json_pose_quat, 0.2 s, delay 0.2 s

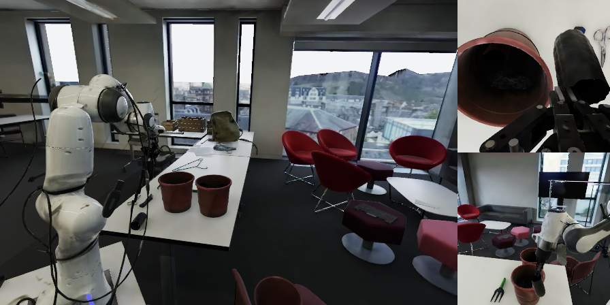R 395 508 316, 14 15 -98, -65 76 2, 4. Camera 38 -740 735, 56 78 -28, 82 -57 3
{"arm": {"position": [0.395, 0.508, 0.316], "rotation": [0.091, -0.342, 0.934, 0.045], "gripper": 0.004}}

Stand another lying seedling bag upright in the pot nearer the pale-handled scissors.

{"arm": {"position": [0.442, 0.508, 0.335], "rotation": [0.165, -0.499, 0.843, 0.110], "gripper": 0.000}}
